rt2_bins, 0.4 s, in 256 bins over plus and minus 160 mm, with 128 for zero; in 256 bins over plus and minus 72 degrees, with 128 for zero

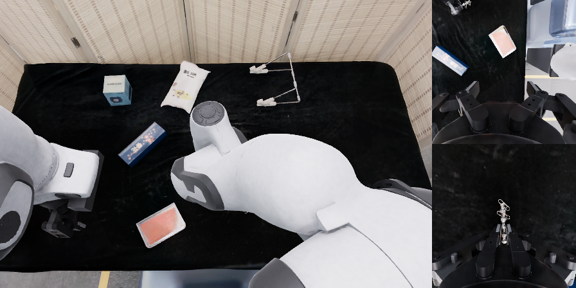R 504 7 23, -1 0 -100, -35 94 0, 10. L 324 249 301, -4 1 -100, -100 0 4, 85. Camera 218 -27 844, 40 3 -91, 3 -100 -2

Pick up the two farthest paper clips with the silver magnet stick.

0 127 119 166 128 128 128 255 128 128 128 128 128 128 0
